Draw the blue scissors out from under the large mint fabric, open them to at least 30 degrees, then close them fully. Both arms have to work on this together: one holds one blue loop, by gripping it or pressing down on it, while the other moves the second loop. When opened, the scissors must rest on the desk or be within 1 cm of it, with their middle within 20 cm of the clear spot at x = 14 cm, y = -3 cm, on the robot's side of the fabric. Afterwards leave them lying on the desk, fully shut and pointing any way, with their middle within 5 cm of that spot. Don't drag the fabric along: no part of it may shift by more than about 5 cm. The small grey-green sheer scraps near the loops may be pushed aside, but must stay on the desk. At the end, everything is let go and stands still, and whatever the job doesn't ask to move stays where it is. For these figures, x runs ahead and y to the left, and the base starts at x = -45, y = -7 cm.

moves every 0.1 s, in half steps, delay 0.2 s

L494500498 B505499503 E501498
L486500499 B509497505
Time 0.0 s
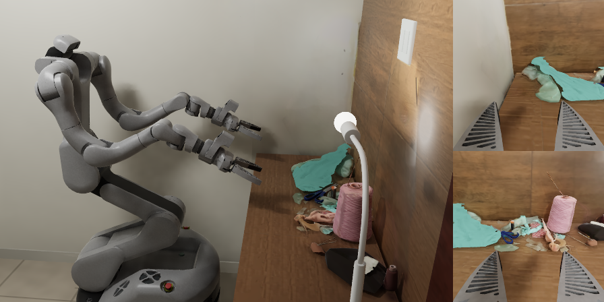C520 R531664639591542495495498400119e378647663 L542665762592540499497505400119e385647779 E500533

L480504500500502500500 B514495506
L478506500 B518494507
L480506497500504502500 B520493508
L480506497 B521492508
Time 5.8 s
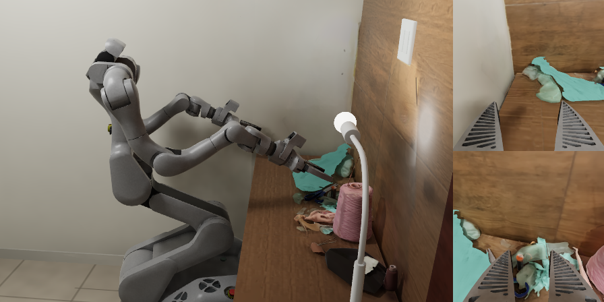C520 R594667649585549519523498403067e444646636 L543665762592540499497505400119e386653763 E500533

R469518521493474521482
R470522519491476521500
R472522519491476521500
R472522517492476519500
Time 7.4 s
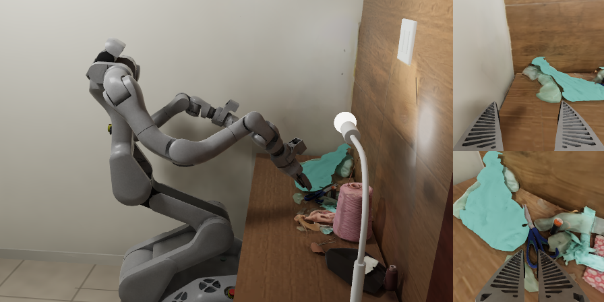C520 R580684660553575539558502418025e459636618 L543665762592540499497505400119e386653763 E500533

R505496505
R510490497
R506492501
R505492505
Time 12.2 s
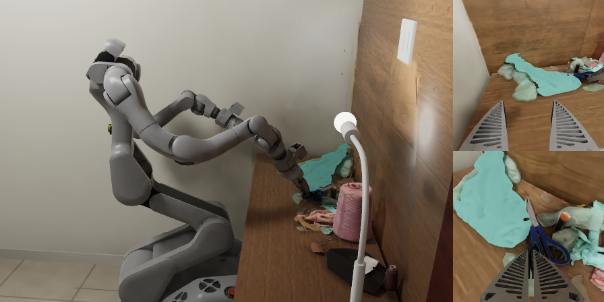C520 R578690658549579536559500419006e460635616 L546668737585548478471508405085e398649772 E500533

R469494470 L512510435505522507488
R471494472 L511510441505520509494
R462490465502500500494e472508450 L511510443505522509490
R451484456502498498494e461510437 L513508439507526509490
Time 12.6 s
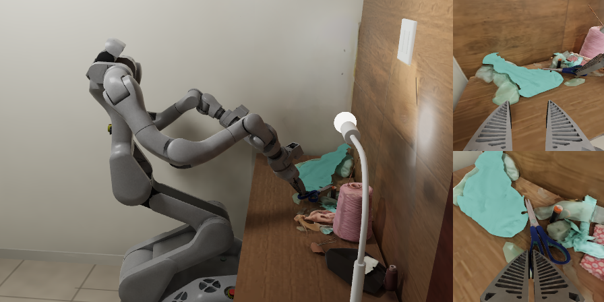C520 R573687654549579537559501419006e456637609 L547670723578553467456509411070e408645776 E500533

R458488449 L514506451507520507495
R447498490500490500494 L515502457507522507493
R435498525504478500494 L510508449507528511493
R451498522502482500494 L514500469505520507495
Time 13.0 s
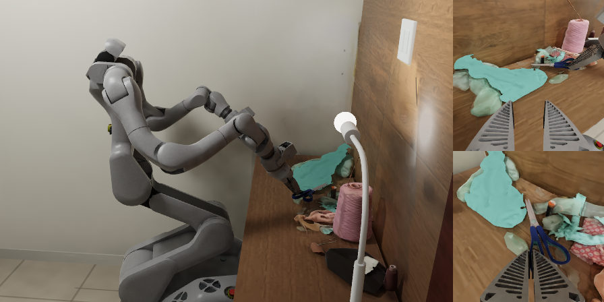C520 R566685649549578539562501421006e451638602 L548672712570558457442509419059e418640779 E500533

R464502530500482500494 L517494476505518505494
R459504554502476500495e494486469 L512500463505524507494
R469500545502478498494e497486471 L513496475505520505500e554446518
R480492536498480496494 L517494478505520505495e556442517
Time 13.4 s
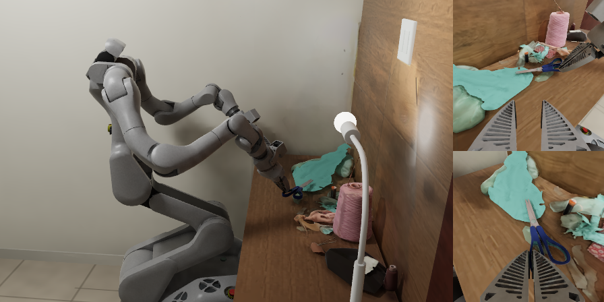C520 R555686658541577548573504432006e447637596 L549674703557564448429508430047e429631782 E500533

R472494551500476496494 L517498474507524507494
R479492544500480496494 L518492480505520505500
R479494542500482498494 L519490478505520505494
R472498553500478498494 L514500467505526507494
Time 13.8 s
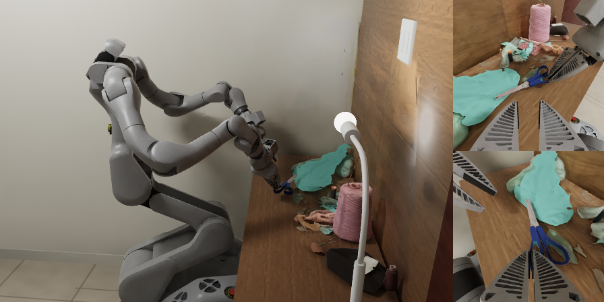C520 R549686667535576554582503443006e447636592 L550675696545568442418506443041e440621783 E500533

R479494544500482496494e509488491 L519494476505520505500
R481502540500486496494e505492495 L523504477506518503495
R481508542500488498494 L516520470505520505495
R479510544502488498494 L516522470504518504500
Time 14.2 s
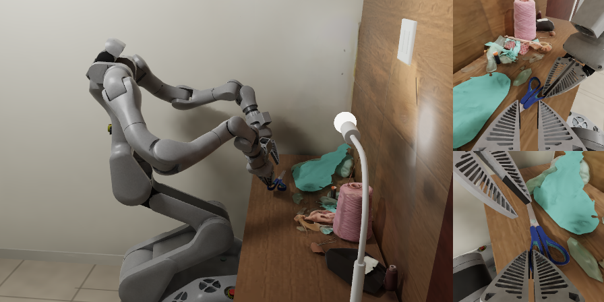C520 R543687676528576558589503454006e448635592 L551678690532572439410503457033e450613780 E500533

R486510533500494498494 L516520482502510500500
R491514521 L511524491
R490518515 L506526497
R491518509 L504526498
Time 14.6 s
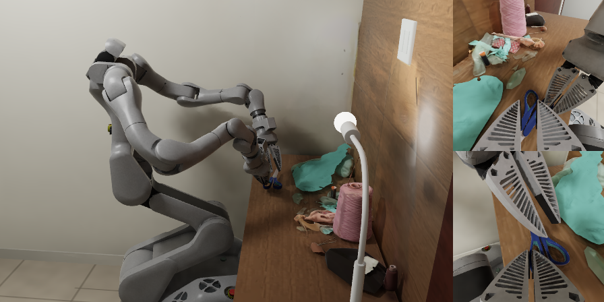C520 R540690683526575561591502459006e448636593 L552682685525573437406502465030e456609775 E500533

R491516505 L504524498
R493512505 L504520500
R494512503 L504518500
R496512504 L504518500
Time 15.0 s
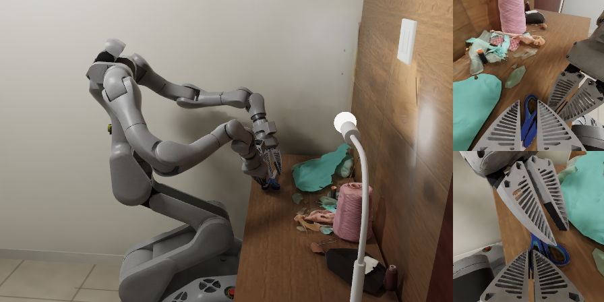C520 R538692686526575561591502459006e447637594 L553686685525573437406502465030e456610773 E500533

R496514504 L504518500
R496512502 L504516500
R498508498 L504510502
R498506496 L502506502
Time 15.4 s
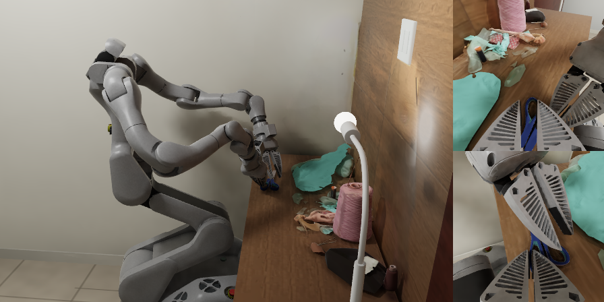C520 R537693687525575561591502459006e446638595 L553689684525573437406502465030e456611773 E500533

R500504496 L502504502
R500504496 L504504502
R500502496 L504504504
R500502496 L504504504
R500502498 L502502502
hold
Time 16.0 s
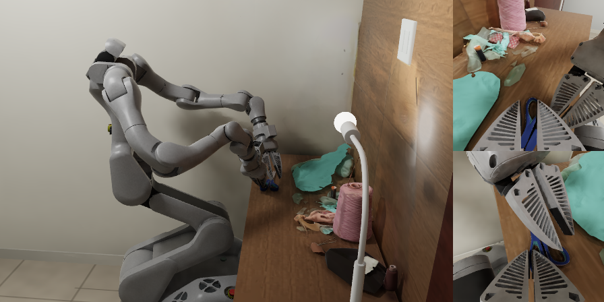C520 R537694687526576560591502459006e446638595 L553689684525574437406502465030e456611772 E500533

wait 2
L502506498500500500495
L502508496500500500495
L503510492500500500494
L503512492500500500494
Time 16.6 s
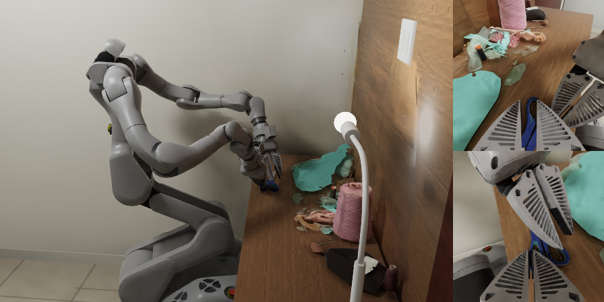C520 R537694687526576560591502459006e446638595 L553690684526574438407502465025e457611772 E500533

L501510492500502500494
L501510492
L503510492
L503508492
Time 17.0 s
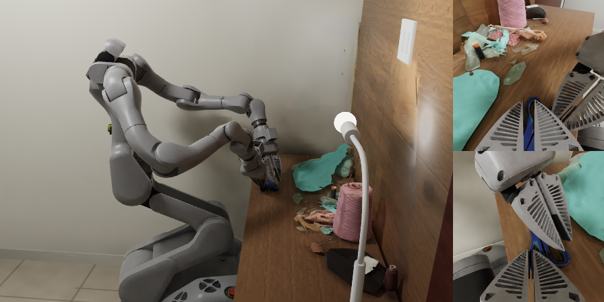C520 R537694687526576560591502459006e446638595 L553693683525574438406502465018e457612770 E500533

L505510495
L503510494
L502510496
L500512496
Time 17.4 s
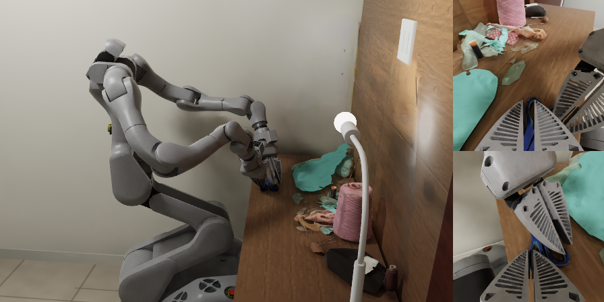C520 R537694687526576560591502459006e446638595 L554695682525574438406502465018e458612769 E500533

L500514498
L500512496
L500510498
L500508498
